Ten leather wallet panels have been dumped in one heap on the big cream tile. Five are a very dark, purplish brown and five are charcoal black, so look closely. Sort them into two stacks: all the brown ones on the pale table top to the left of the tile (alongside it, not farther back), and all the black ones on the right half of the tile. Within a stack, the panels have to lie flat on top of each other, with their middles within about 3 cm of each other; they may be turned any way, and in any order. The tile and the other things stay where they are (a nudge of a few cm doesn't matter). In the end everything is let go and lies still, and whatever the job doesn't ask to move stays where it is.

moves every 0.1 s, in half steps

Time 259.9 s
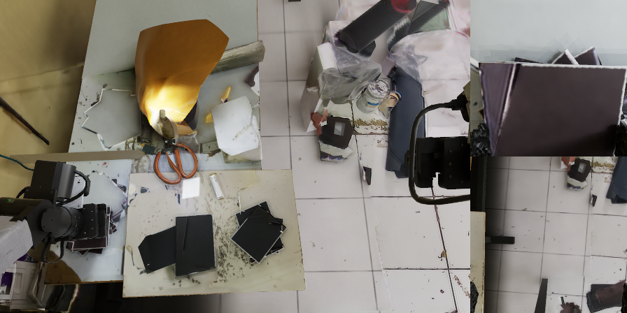C566 R577624307494589545600504506094 L420694295497598517599501513078

hold
hold
L500498500500500500514
L500498500500500500513
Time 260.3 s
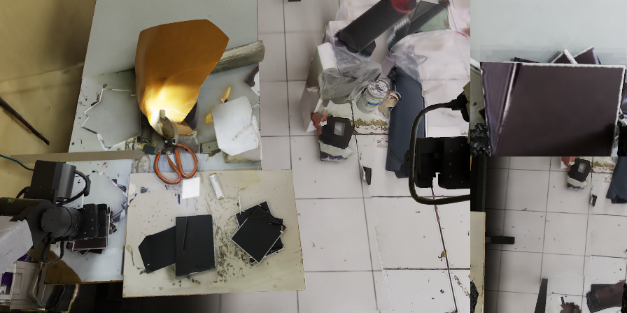C566 R577624307494589545600504506094 L420694295497598517599501513086

L500498500500500500509
hold
hold
hold
L504478499
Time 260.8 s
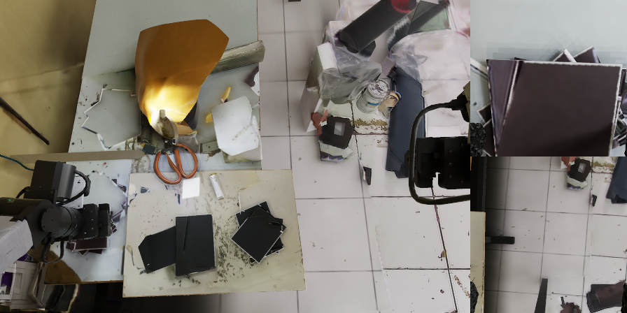C566 R577624307494589545600504506094 L420694295497599517599501513090

L510460497
L536444496
L561434502504502501500
L574438498504502501500
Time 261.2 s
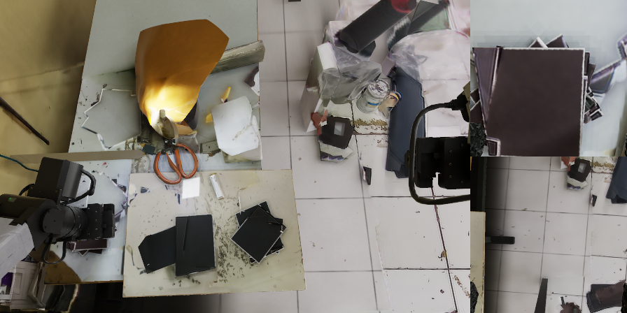C566 R577624307494589545600504506094 L427688293498599517600500509090

L574450492
L573458488502494501500
L574460490502492501500
L553466496505490503500
